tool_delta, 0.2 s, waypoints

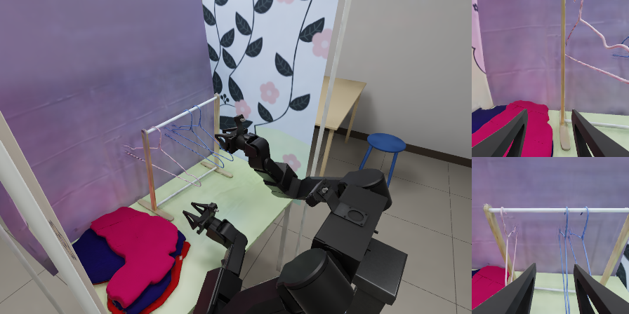R -57 507 899, -80 2 61, 61 0 80, 42. L -180 751 742, -83 -28 47, 49 1 87, 49. Base. Camera 942, 0 56 83, 100 0 0

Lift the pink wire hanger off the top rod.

R500500500500499500501 L506509476503507500501 B500500500
